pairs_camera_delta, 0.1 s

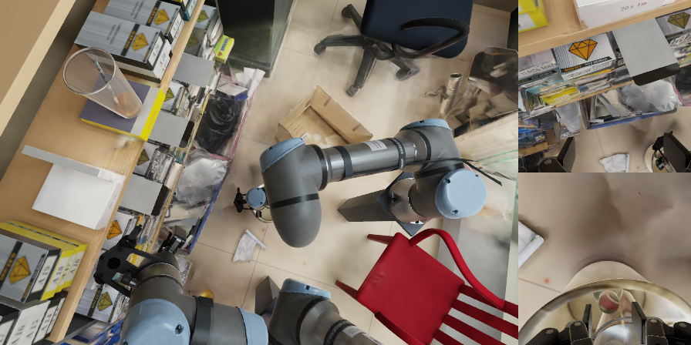R -4 156 1223, 3 20 98, -7 -98 20, 45. L -229 180 568, -35 -4 93, 55 -82 17, 87. Camera 1410, 0 -21 -98

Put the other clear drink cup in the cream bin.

R: position x=+10 y=-29 z=-63 rotation rx=+0.0 ry=+0.4 rz=+2.2 grip=+1 | L: position x=-1 y=-33 z=+9 rotation rx=+0.1 ry=-4.3 rz=-0.1 grip=+1
